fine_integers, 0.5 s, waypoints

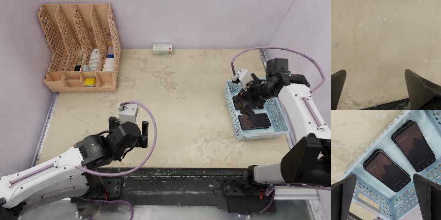R 307 -319 155, 38 26 -89, 77 -62 15, 88. L 187 145 137, 75 -20 -63, -19 -98 8, 88. Camera -111 33 859, 48 -1 -88, -2 -100 1
30714,-31945,15457,-26772,-13406,-7182,8820,18714,14550,13651,26946,-2027,12732,8820

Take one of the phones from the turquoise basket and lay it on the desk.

29448,-39278,12539,-19435,-21112,-3195,8820,18511,15295,13655,27895,-1597,13433,8820
